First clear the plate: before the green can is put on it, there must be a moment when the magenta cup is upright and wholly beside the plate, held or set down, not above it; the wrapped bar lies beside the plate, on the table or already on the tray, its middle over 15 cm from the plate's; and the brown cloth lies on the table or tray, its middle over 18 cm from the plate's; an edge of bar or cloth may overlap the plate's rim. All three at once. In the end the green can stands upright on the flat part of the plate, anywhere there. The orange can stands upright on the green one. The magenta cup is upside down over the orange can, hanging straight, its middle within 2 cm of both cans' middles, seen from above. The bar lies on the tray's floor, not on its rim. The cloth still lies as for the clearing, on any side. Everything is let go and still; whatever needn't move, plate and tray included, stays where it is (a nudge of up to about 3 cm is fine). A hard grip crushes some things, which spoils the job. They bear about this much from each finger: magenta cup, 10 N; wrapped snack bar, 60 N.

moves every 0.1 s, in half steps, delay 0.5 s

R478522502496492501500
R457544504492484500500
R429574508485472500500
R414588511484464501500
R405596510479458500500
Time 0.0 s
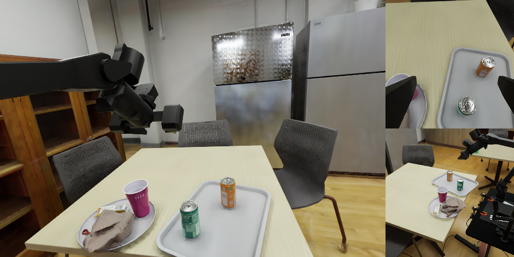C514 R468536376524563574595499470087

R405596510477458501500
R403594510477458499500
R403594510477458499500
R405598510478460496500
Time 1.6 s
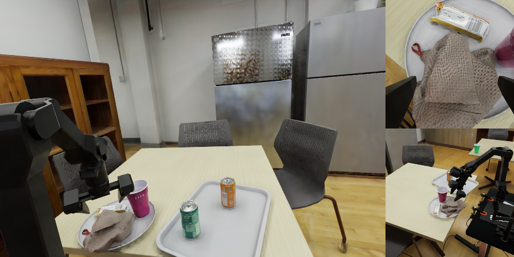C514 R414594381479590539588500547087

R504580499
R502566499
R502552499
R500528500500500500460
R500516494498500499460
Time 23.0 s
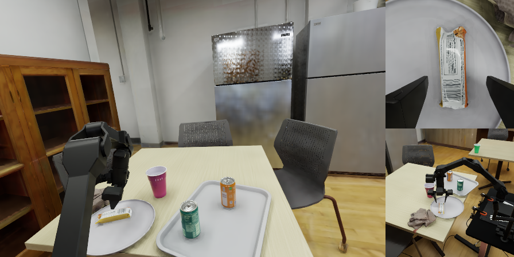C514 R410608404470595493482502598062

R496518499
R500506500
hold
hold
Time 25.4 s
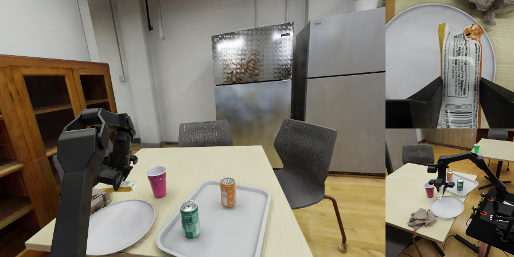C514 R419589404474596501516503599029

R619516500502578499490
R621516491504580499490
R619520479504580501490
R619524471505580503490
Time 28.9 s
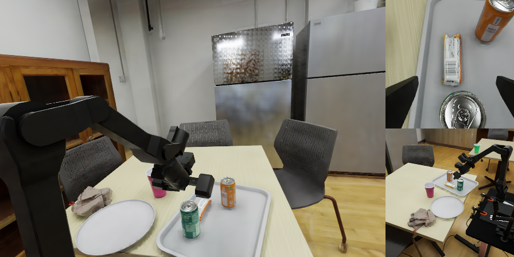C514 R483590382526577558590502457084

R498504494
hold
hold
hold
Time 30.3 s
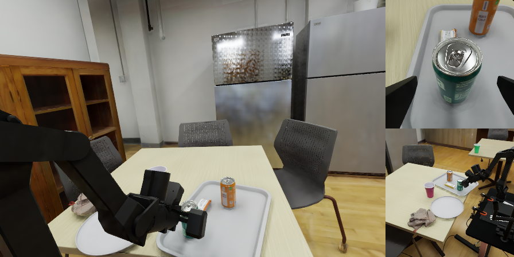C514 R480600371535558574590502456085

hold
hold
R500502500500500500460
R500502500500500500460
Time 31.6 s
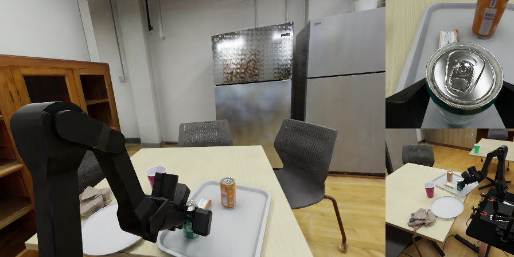C514 R483605377535557574590502456054

R392456538502466499490
R375466543502460499490
R375476542502462499490
R371484543502462501490
R371488543502462501490
R373496544501464502490
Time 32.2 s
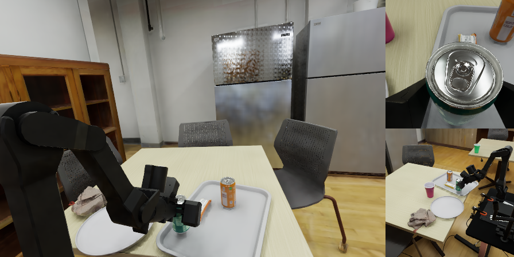C514 R471600380526559577595502467054

R373498544500466500490
R375508543502468499490
R375516542502470501490
R400526534502478501490
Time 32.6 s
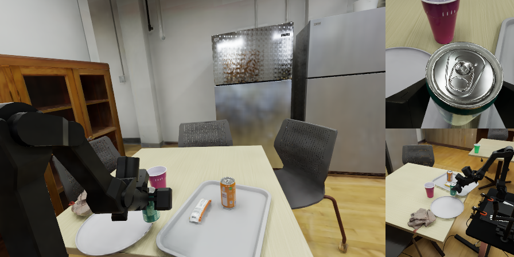C514 R446596389503558581600502495054

R423530527502484501490
R459530516500492500490
R476524511
R492510507
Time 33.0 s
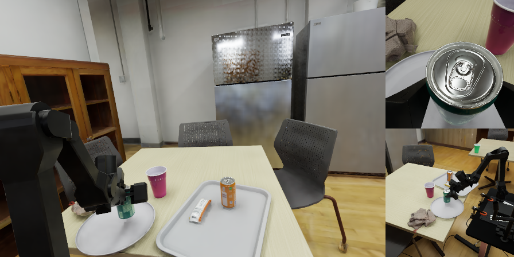C514 R421598397484559579598502518054

R497500503
R498498501500498500534
R500500500500498500534
R500500500500500500525
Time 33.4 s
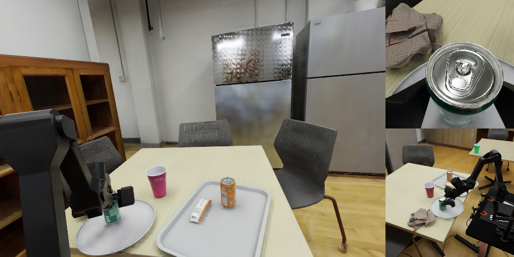C514 R407605402476559577596503528054

R500500500
hold
hold
hold
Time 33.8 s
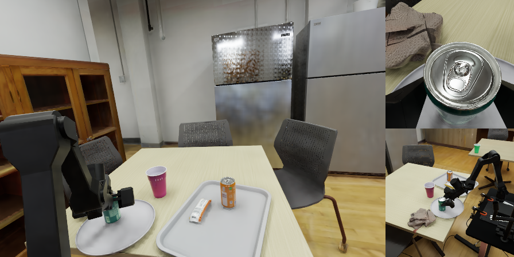C514 R407605402476558578596502528072

hold
hold
hold
hold
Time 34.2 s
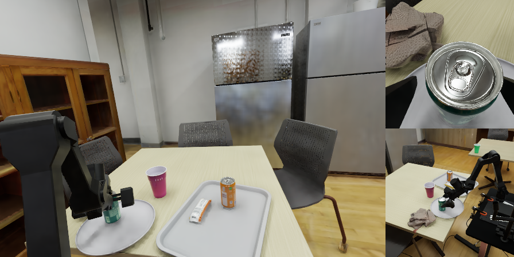C514 R407605402476558578596502528086

R509482474
R516464449
R526444419
R533430400
R572442418500512500500
R605456446500526500500
R630476480500536500500
R636490501500542500500
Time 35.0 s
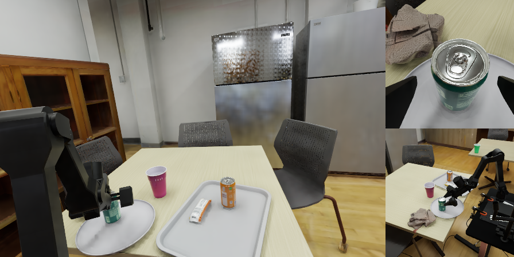C514 R409600396476558578596502528086

R639500517500542500500
R637502524502542499500
R636506530502540499500
R637508532502538499500
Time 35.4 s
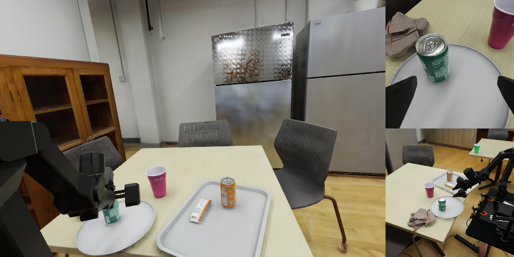C514 R428589382488558580599503513086

R637510532500534500500
R637508532500534500500
R637508532502530499500
R634510531502528499500
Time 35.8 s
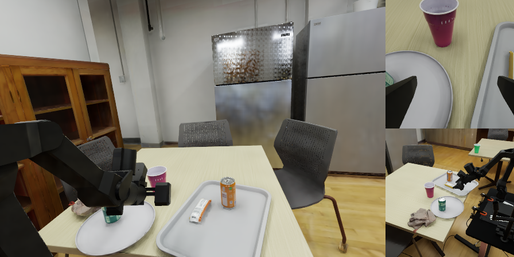C514 R452589385509558581599502487086

R631508526500526500500
R626508523499524498500
R596508513500518500500
R565506508500512500500
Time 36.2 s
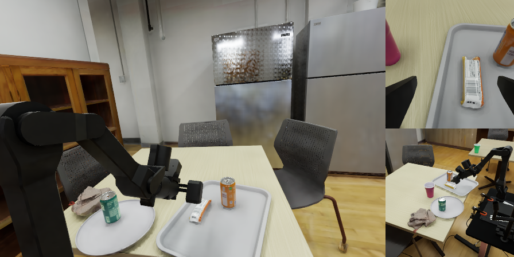C514 R480592391529558576593502463086

R530500504
R511500501
hold
hold
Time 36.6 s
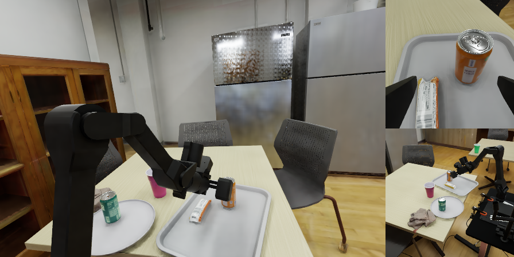C514 R505594395542558570585502447086

hold
R511512517
R521526535
R529534548
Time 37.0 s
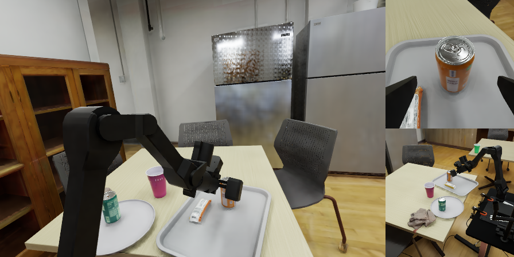C514 R511595396545558568583502444086

R532538551
R528534544
R523528535
R512514519
R504504507
hold
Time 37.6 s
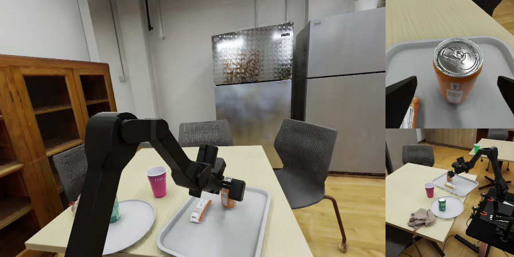C514 R515600403544558568583502444086

hold
R500500500502500499460
R500500500502500499460
R500500500500500500470
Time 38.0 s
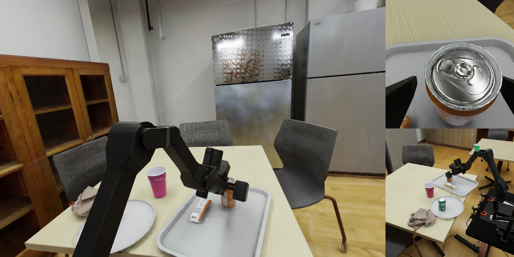C514 R519605409544558568583502444086

R499502498498500501489
R499502498500500500490
R500500500500500500490
R500500500500500500490
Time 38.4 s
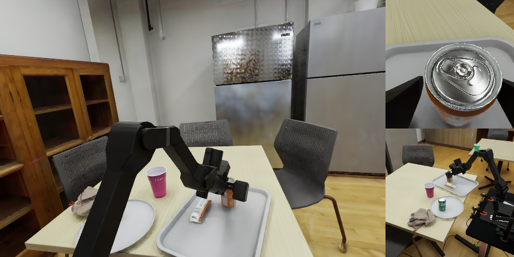C514 R519605409545557569583502444064

hold
hold
hold
R483474499500498500490
